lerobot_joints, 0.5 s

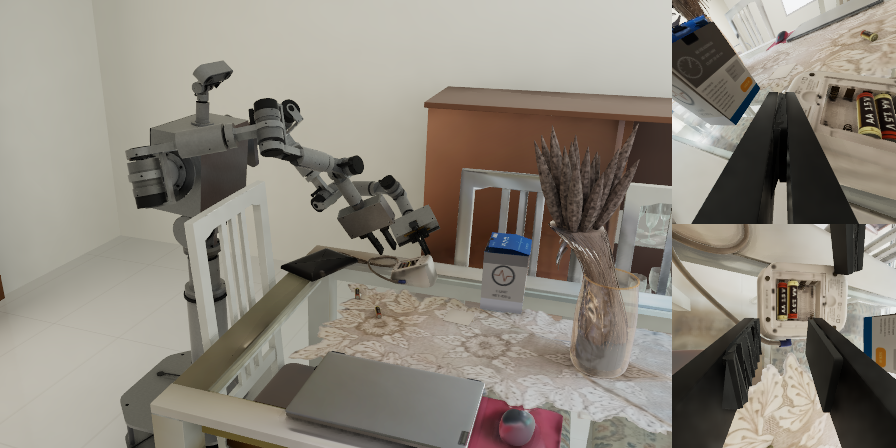R joints 21 86 -21 -55 97 42 -15, 519 41 117, 43 34 -84, 89 1 46, 33. L joints 42 86 -86 -66 -68 43 77, 618 133 87, 50 -82 -29, -83 -36 -43, 0. Camera 982 -1680 836, -32 88 -34, 94 34 0
{"right_j1.pos": 21.0, "right_j2.pos": 85.7, "right_j3.pos": -20.7, "right_j4.pos": -55.3, "right_j5.pos": 97.1, "right_j6.pos": 41.6, "right_j7.pos": -15.5, "right_grip.pos": 46, "left_j1.pos": 42.1, "left_j2.pos": 86.1, "left_j3.pos": -86.4, "left_j4.pos": -66.0, "left_j5.pos": -68.0, "left_j6.pos": 42.6, "left_j7.pos": 76.5, "left_grip.pos": 0}

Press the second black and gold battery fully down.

{"right_j1.pos": 16.5, "right_j2.pos": 89.4, "right_j3.pos": -14.5, "right_j4.pos": -46.0, "right_j5.pos": 94.4, "right_j6.pos": 43.7, "right_j7.pos": -21.7, "right_grip.pos": 45, "left_j1.pos": 41.8, "left_j2.pos": 85.5, "left_j3.pos": -85.6, "left_j4.pos": -66.3, "left_j5.pos": -66.8, "left_j6.pos": 43.3, "left_j7.pos": 74.8, "left_grip.pos": 0}
